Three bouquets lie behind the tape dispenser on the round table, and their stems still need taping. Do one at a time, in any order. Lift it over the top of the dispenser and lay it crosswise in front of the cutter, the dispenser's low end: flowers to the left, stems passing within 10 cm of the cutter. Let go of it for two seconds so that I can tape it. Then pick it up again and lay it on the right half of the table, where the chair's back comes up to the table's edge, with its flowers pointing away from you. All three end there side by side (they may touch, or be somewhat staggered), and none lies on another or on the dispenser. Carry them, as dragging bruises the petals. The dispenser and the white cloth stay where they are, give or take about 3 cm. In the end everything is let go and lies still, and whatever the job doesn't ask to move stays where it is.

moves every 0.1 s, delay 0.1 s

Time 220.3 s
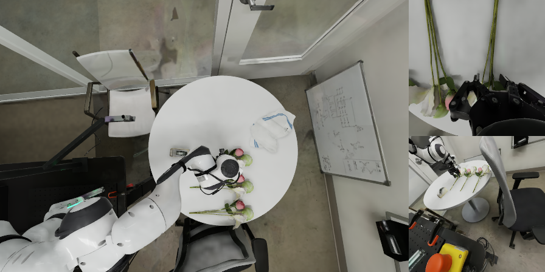C587 R527731230503600501490500599061e430608186

R485415496499500504500
R480437495499500505500
R477461495499500505500
R477484495499500506500
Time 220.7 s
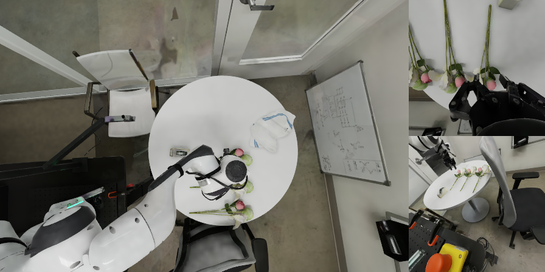C587 R530710230505600500490500600061e428596185

R478497496500500505500
R481499496500500505500
R484497497500500504500
R489493498501500503500
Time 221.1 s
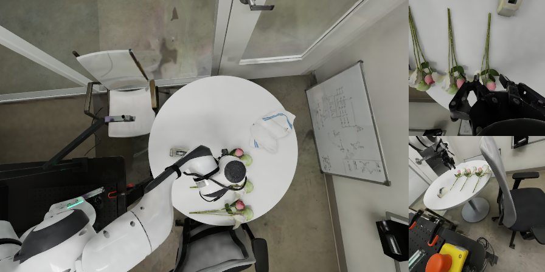C587 R526710230502600499490501600061e427592185

R492492499
R495494500
R497497500
hold
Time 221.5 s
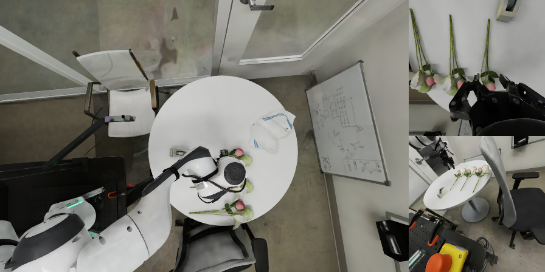C587 R524708229500600500490500600061e427589183

R501502501
R502503501
R502502501
R503502501
R503502501
R503502501
R503502501
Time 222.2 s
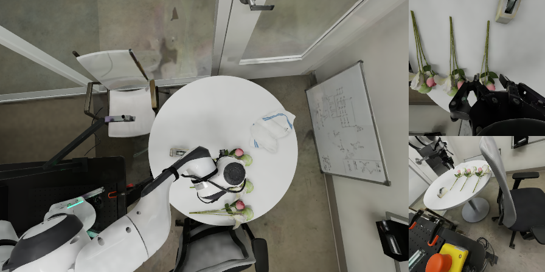C587 R523707229500600500490500600061e427589183

R503502500
R503502500
R503502500
R503502501
R503502501
R503501501
R502501501
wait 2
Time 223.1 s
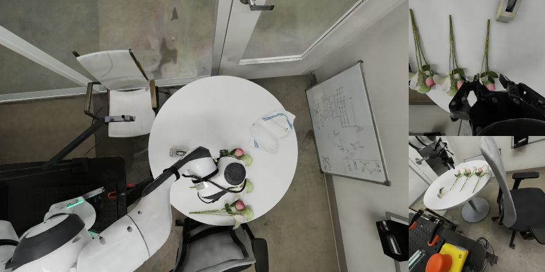C587 R524708229500600500490500600061e427590183

hold
hold
hold
hold
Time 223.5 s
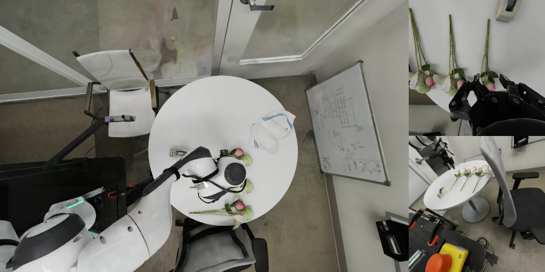C587 R524708229500600500490500600061e427590183

done
